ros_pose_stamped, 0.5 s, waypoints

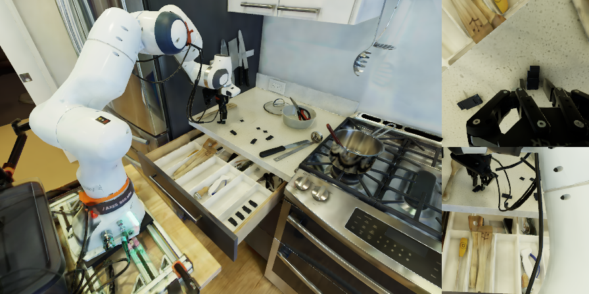R 671 185 16, 0 1 -100, 60 80 1, 36. Camera -77 -525 638, 56 55 -62, 69 -72 -1
pose: {position: {x: 0.6712, y: 0.1850, z: 0.0164}, orientation: {x: 0.319, y: 0.948, z: 0.003, w: 0.001}}
gripper: {position: 0.0356}

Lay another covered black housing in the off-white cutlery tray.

pose: {position: {x: 0.6705, y: 0.1850, z: 0.0156}, orientation: {x: 0.313, y: 0.950, z: 0.000, w: 0.000}}
gripper: {position: 0.0000}
